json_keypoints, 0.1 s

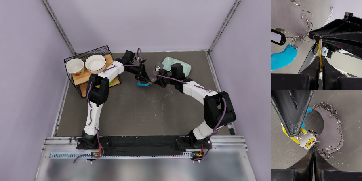R 369 -90 123, 45 74 -50, 85 -53 -1, 2. L 370 -45 145, -17 -90 -40, -5 -39 92, 4. Camera -165 16 960, 49 3 -87, 0 -100 -3
{"right": {"points": [314.9, -178.6, 182.0, 359.7, -83.7, 122.7, 378.4, -95.3, 122.4]}, "left": {"points": [391.0, 63.5, 192.8, 369.8, -49.4, 156.2, 371.1, -40.0, 134.2]}}

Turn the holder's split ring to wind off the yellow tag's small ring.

{"right": {"points": [305.7, -191.7, 161.2, 356.4, -89.9, 121.5, 373.4, -100.4, 121.4]}, "left": {"points": [393.2, 68.1, 191.1, 371.6, -43.8, 152.3, 372.8, -35.9, 133.9]}}
